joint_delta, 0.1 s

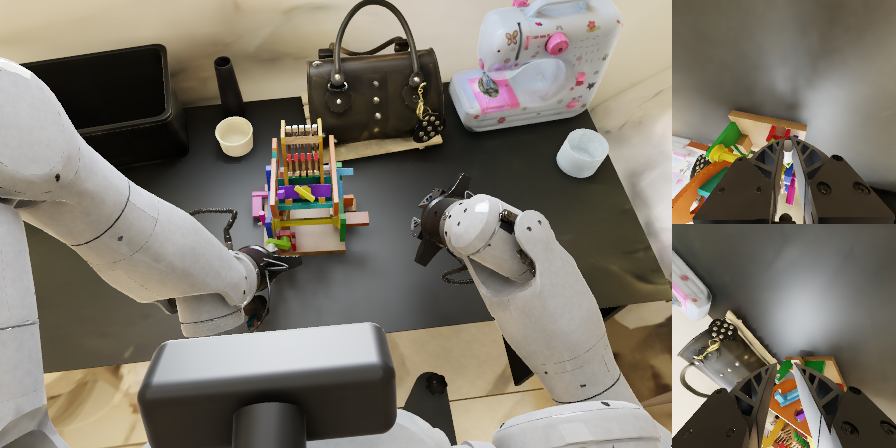R joints -92 -54 84 -126 141 -51 -65, 437 -195 144, 62 17 -76, -72 51 -47, 21. L joints -26 -85 69 -119 1 37 -7, 408 54 65, 56 -23 -80, 2 96 -26, 13. Camera 0 -27 856, 51 -4 -86, -7 -100 0

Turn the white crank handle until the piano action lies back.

R500500500500500500500501 L498499499500500506499496
